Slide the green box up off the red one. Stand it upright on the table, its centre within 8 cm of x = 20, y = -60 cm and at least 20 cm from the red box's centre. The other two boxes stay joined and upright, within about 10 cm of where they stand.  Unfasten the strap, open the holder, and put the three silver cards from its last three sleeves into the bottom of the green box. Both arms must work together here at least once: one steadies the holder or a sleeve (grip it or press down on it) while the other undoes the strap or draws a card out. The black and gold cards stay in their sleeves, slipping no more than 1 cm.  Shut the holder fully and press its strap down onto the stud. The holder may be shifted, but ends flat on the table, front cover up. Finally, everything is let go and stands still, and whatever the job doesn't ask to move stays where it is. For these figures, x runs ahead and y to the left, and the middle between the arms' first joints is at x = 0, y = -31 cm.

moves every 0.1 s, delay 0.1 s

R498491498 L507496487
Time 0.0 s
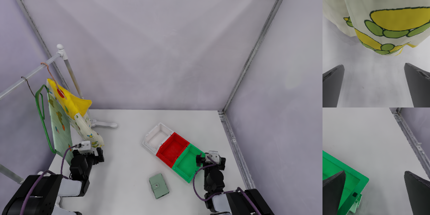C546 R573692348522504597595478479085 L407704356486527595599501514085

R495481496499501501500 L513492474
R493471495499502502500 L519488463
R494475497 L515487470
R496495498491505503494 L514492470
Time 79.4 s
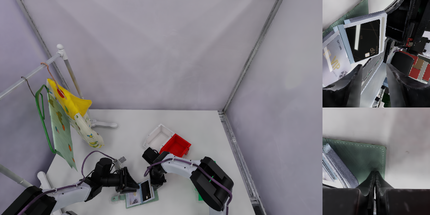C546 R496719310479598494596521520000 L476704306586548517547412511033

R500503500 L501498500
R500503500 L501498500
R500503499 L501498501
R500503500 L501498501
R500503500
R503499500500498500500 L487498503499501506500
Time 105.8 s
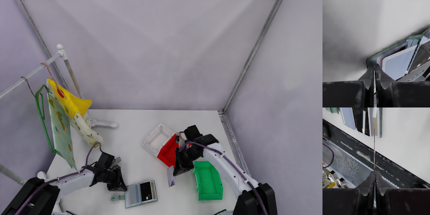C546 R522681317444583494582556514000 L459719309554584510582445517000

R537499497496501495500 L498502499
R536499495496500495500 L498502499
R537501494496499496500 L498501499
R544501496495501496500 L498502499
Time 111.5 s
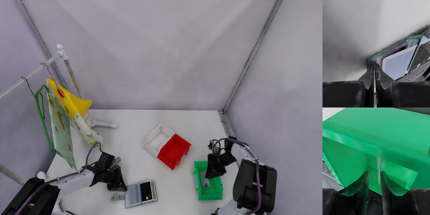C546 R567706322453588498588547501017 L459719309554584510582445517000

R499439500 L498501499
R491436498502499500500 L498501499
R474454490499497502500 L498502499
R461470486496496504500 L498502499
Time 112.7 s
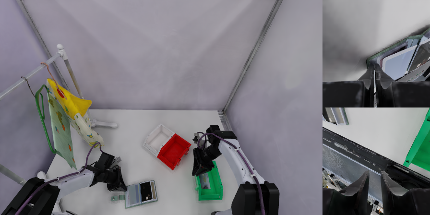C546 R542684317452587491587549508017 L459719309554584510582445517000

R450507500503498504495 L498501499
R451510501504499502495 L498501499
R452512502504500500500 L498501499
R453516503504500499500 L498502499
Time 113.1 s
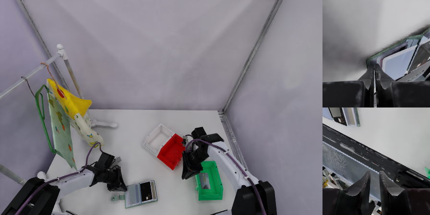C546 R527686313452587487586549514013 L459719309554584510582445517000

R456521505505500498500 L498502499
R457526505504501497500 L498502499
R470523508503502497500 L498501499
R469524508503502497494 L498501499
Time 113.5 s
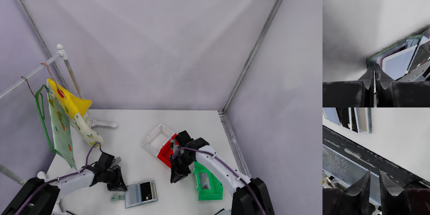C546 R515691310456589487587546518013 L459719309554584510582445517000

R467525508504501497494 L498501499
R460529505504499496500 L498502499
R467524504504499497500 L498502499
R471525507504500498496 L498501499
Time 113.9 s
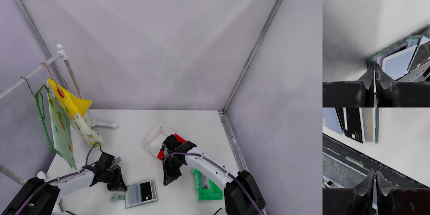C546 R505698308461591485589541521002 L459719309554584510582445517000

R476522511505502500500 L498501499
R477524510505501500500 L498501499
R478523507504500500500 L498501499
R484522506504500500500 L498502499
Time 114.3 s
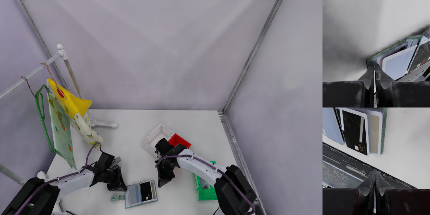C546 R501702309462592487589540521000 L459719309554584510582445517000

R489520507503500501500 L498502499
R493519508503501501500 L498502499
R494519507503500501500 L498502499
R495518507503500501500 L498501499
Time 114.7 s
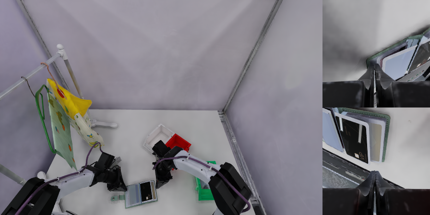C546 R500706309463592488590539521000 L459719309554584510582445517000

R495518506503500501500 L498501499
R495517506503500501500 L498502499
R495515506 L498501499
R495512506 L498502499
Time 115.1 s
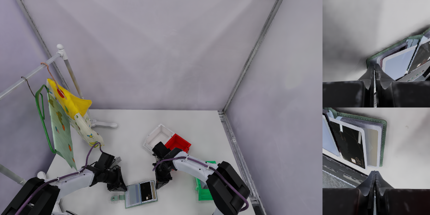C546 R500709309463592488590539521000 L459719309554584510582445517000

R495509506 L498501499
R495508505 L498501499
R496508505 L498501499
R496507503 L498502499
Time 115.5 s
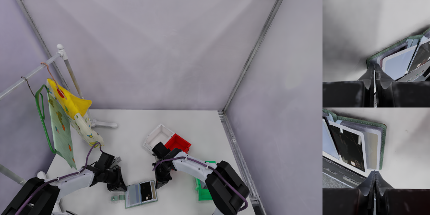C546 R499710310462592489590539521000 L459719309554584510582445517000

R498505502 L498502499
R498502501 L498501499
L498501499
L498501499
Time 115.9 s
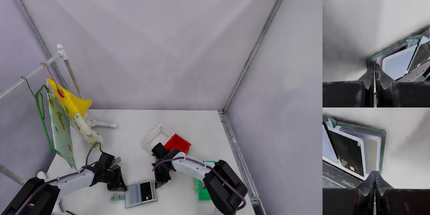C546 R498711311462592490589539522000 L459719309554584510582445517000

L498502499
L498502499
R491498495500501497500 L498501499
R481495492500502494500 L498501499
R476498491500502494500 L498502499
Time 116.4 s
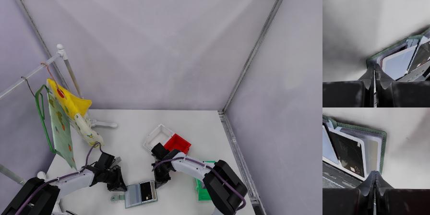C546 R497712309464593490590537522000 L459719309554584510582445517000

R474499495501503495500 L498502499
R485504500501504496500 L498502499
R492507503501504497500 L498501499
R495508506501503499500 L498501499
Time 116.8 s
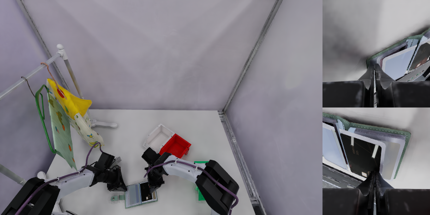C546 R491714306469595490592533521000 L459719309554584510582445517000

R495509507 L498502499
R495506507 L498502499
R496505506 L498502499
R496504506 L498495499499500502514
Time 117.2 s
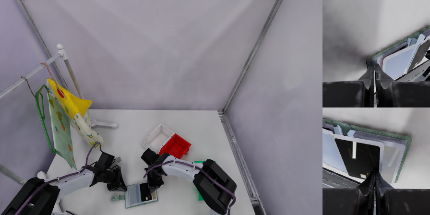C546 R491715306469595490592532520000 L459719309554584510582445517000

R497504506 L499489499499500502506
R497504506 L502486499499500504512
R497504505 L507484500499500505506
R497503505 L513482503499500505523
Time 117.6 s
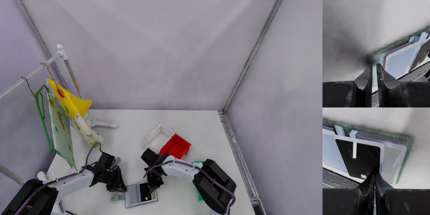C546 R491716306469594490592533520000 L459718307550586509585450517011

R498503505 L514483504499499505517
R498503505 L515482511502497503511
R498503505 L514484512502497500500
R498503505 L517483512502497498517
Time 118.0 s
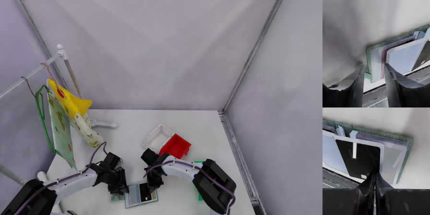C546 R490716306469594490592533520000 L459718305540592506590460517027

R498503505 L520482512501497498517
R498503505 L524480512501498497513
R499504505 L528481513502499496500
R499504505 L528480513502499492500
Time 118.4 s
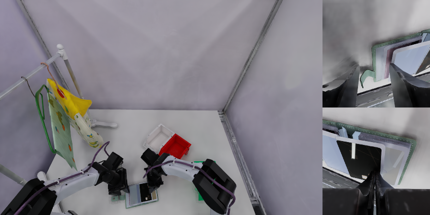C546 R490715306468594490592534520000 L458718305531595505593469518042

R499504505 L528480514503499489500
R500504505 L528479514503499487500
R499503505 L529479514503499487500
R500504505 L529479514503499487500
R500504505 L529479514503499487500
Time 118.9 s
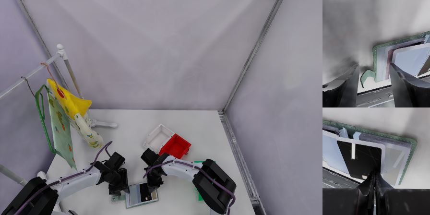C546 R490715306468594490592534520000 L458718304528596504594471518042

R499504505 L529479514503499487500
R499504505 L529479514503499486500
R499503505 L523482512502499489500
R500504505 L517485510502499491500
R499504505 L512488507501500494500
R500504505 L507491505501500496500
R499503505 L504491504500500497500
R499504505 L501490504501500497500
R500504505 L503484506501500494500
R500504505 L505479509502500491500
R500504505 L512477510502500489500
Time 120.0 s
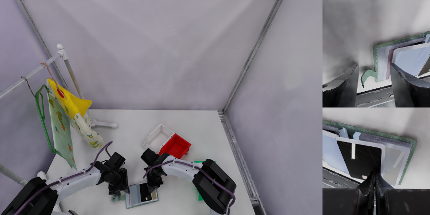C546 R490715306468594490592534520000 L458718304528596504594472518043

R500504505 L520476512503500488500
R500504505 L526479513503500488500
R500504505 L529479514503500488500
R500504505 L531480514503500488500
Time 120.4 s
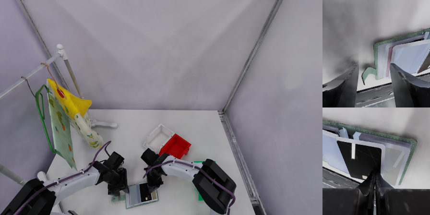C546 R490715306468594490592534520000 L458717304529595504594470518044

R500504505 L532481514503500488500
R500504505 L528482514503499489500
R500504505 L527484514502498489500
R500504505 L527485514502498489500
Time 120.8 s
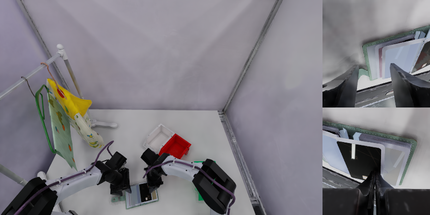C546 R490715306468594489592534520000 L461716304531595504594469517044

R500504505 L528486514502499490500
R500504505 L527486514503499490500
R500504505 L524484514503499490500
R501504505 L522483514503499490500
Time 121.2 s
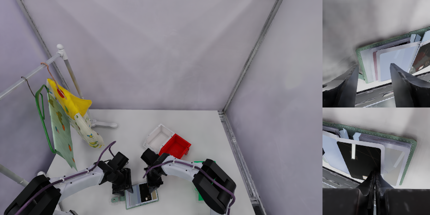C546 R490715306467594489592534520000 L463717305532595504593468517044

R501504505 L520483514502499490500
R501504505 L520483513503499490500
R501504505 L520483513503499490500
R500504505 L517485513503499491500
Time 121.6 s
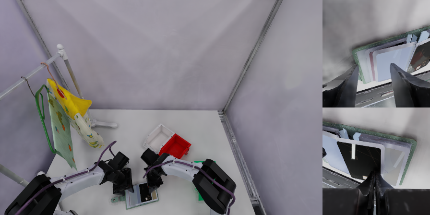C546 R490715306467594489592534520000 L465716305534594504592465518044

R501504505 L512488510503499494500
R501504505 L507493506502500497500
R501504505 L502497503
R501504505
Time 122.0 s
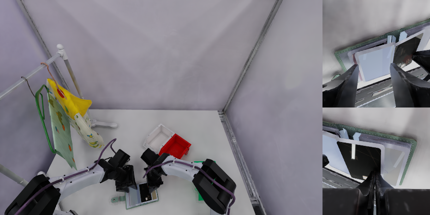C546 R490715306467594489592534520000 L469713308540592506590460517044

R501504505
R501504505
R500504505
R501504505
R501504505
R501504505 L496501499
R501504505 L494502498
R500504505 L494504498
R501504505 L494506498
R501504505 L494509497
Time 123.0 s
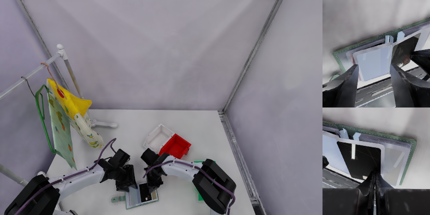C546 R490715306467594489592534520000 L469713308540591506590460517044

R501504505 L494511497
R501504505 L494511496
R500504505 L493512495
R501504505 L493511494
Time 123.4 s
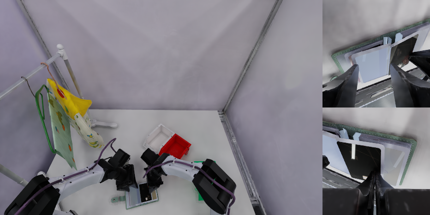C546 R490715306467594489592534520000 L469713309541591508589458516044

R501504505 L492511494
R501504505 L492511493
R501504505 L492511493
R500504505 L493510494
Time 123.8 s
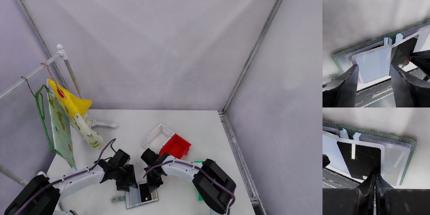C546 R490715306467594489592534520000 L469714308541591507590459516044

R501504505 L495507496
R501504505 L495507496
R501504505 L494504496
R501504505 L494502496
R501504505 L494499497499499502500
R501504505 L493497497
R501504505 L493497496
R501504505 L494497497
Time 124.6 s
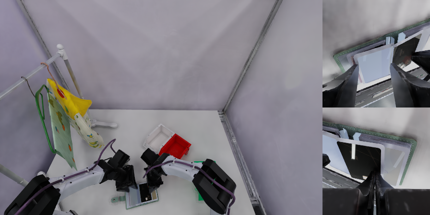C546 R490715306467594489592534520000 L469714308541591507590459516044

R501504505 L494498497
R501504505 L495498498
R500504505 L495498498
R501504505 L495498498
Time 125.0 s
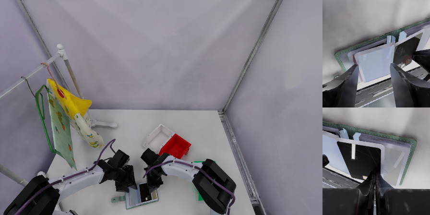C546 R490715306467594489592534520000 L468714308541591507590459516044

R500504505 L495498499
R500504505 L496499500
R501504505 L498500500
R501504505
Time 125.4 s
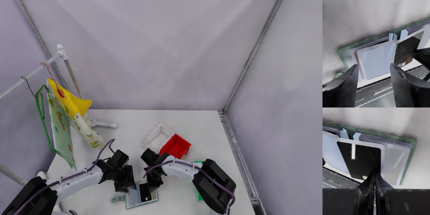C546 R490715306467594489592534520000 L467713307539592506590460517044

R501504505
R501504505 L501502500
R501504505 L501503500
R501504505 L501505500
R501504505 L501506501
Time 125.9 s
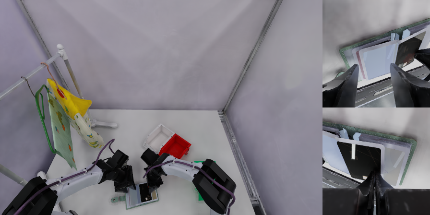C546 R490715306467594489592534520000 L467713307539592506590461518044

R501504505 L502507502
R501504505 L503507503
R501504505 L503507503
R501504505 L503506503
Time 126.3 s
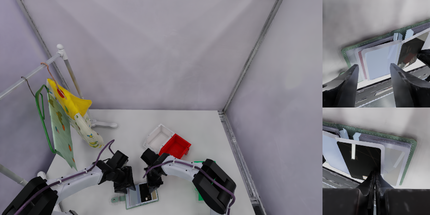C546 R490715306467594489592534520000 L467714306539592506590461518044

R500504505 L503505503
R500504505 L503505503
R501504505 L503505503
R501504505 L503505503
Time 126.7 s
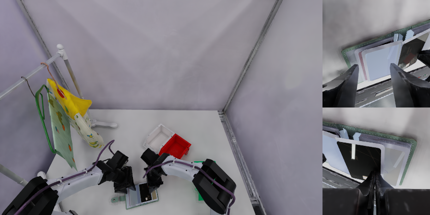C546 R490715306467594489592534520000 L467715307539592506590461518044

R501504505 L502504502
R501504505 L502502502
R501504505 L502501502
R501504505 L502501501
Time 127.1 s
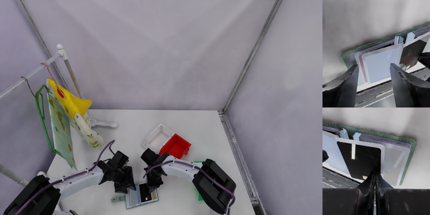C546 R490715306467594489592534520000 L467715307539592506590461518044

R501504505 L501499501
R501504505 L501497500
R501504505 L501497501
R500504505 L501497500
R501504505 L503497501
R501504505 L505497501
R501504505 L507497502
R501504505 L508498503
R501504504 L509498503
R501504504 L511498504
R501504505 L511498504
R501504505 L511498504
R501504505 L511497504
R501504505 L511497504
R501504504 L511497504
R501504505 L511497504
R500503505 L511497504
R501504505 L511497504
R501504505 L511498503
R501504505 L511496504
R501504505 L511496504
R501504505 L511496504
R501504505 L511496504
R501504505 L511490504
R501504505 L511489504
R501504505 L511488504
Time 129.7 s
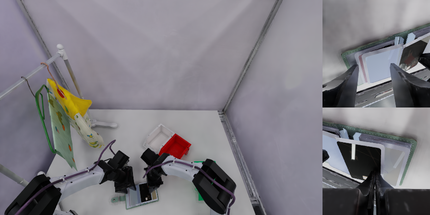C546 R490715306467594489592534520000 L467715307537593506591462518044

R501504504 L511489504
R501504505 L510491504
R501504505 L509493504
R501504505 L508494503
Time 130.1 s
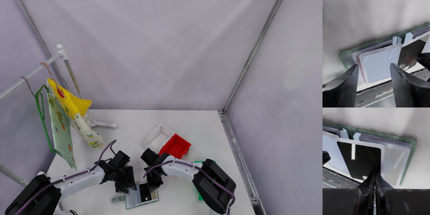C546 R490715306467594489592534520000 L468715307538592506591462517044

R501504505 L508496503
R501504505 L508496503
R501504505 L508496503
R501504505 L507496503
R501504505 L507496503
R501504505 L507495502
R501504505 L508495502
R501504505 L500500500500500500500
R501504505
R501504505
R501504505
R501504505
R501504505
R501504505
R501504505
R501504505
R501504505
R501504505
R501504505
R501504505 L502500500
R501504505 L503499500
R501504505 L504498501
R501504505 L505498501
R501504505 L506497501
R501504505 L507497501
R501504505 L508496502
R501504505 L509495502
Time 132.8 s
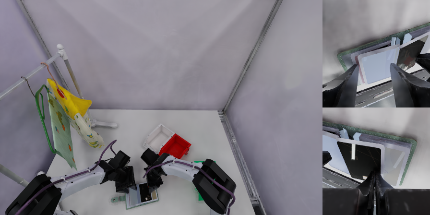C546 R490715306467594489592534520000 L468715307538592506591461518044

R501504505 L507494502
R501504505 L507494502
R501504505 L506493502
R501504505 L506493502
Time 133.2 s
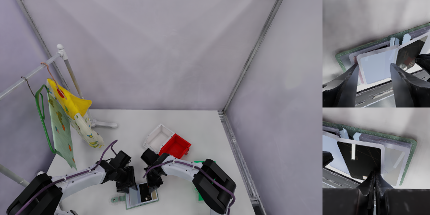C546 R490715306467594489592534520000 L469715307537593506591462518044

R501504505 L506493502
R501504505 L506493502
R501504505 L506493502
R501504505 L506493502
R501504505 L500500500500500500500
R501504505 L500500500
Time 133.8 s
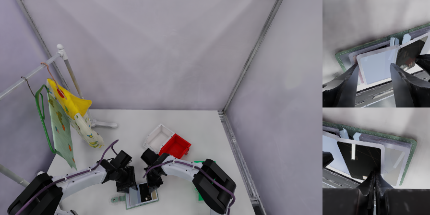C546 R490715306467594489592534520000 L469715307536593506592464518044

R501504505
R501504505
R501504505
R501504505
R501504505
R501504504
R501504505
R501504505
R501504505
R501504505
R501504505 L502500500
R501504505 L505499501
R501504505 L506497501501500496500
R501504505 L507495501501499494500
R501504505 L507492501502500490500
R501504505 L507489501503500487500
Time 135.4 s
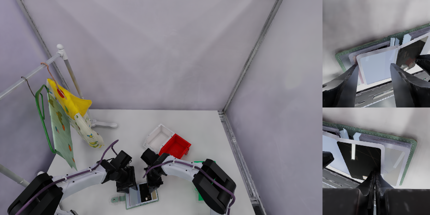C546 R490715306467594489592534520000 L469715307536593507591463518044

R501504505 L507487500503500481500
R501504505 L507486499503501477500
R501504505 L507486499504502474500
R501504505 L507486499505503473500
